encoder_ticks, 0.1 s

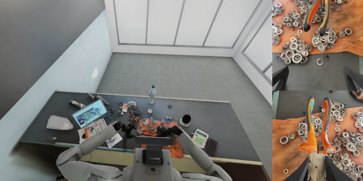R joints -6 -49 25 123 -9 -39 58, 416 -99 97, 9 70 -70, 99 -13 1, 25. L joints 26 64 -47 -121 29 33 46, 423 115 106, 6 -69 -72, -100 -9 0, 88. Camera -67 67 1247, 67 4 -74, 5 -100 -1
1975,1487,2337,3444,1942,1602,2710,25,2340,2771,1515,667,2376,2426,2566,88

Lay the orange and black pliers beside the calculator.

2025,1459,2297,3453,1922,1615,2693,0,2316,2812,1529,660,2397,2410,2556,90
